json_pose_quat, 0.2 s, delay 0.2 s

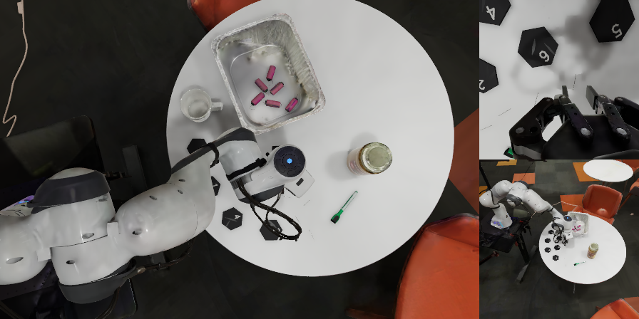R 684 -33 42, -1 0 -100, 24 97 -1, 37. Camera 564 -71 1207, 2 9 -100, 96 -28 0
{"arm": {"position": [0.684, -0.033, 0.042], "rotation": [0.003, -0.122, -0.993, 0.003], "gripper": 0.037}}

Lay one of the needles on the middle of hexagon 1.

{"arm": {"position": [0.687, -0.031, 0.034], "rotation": [-0.004, -0.155, -0.988, 0.000], "gripper": 0.036}}
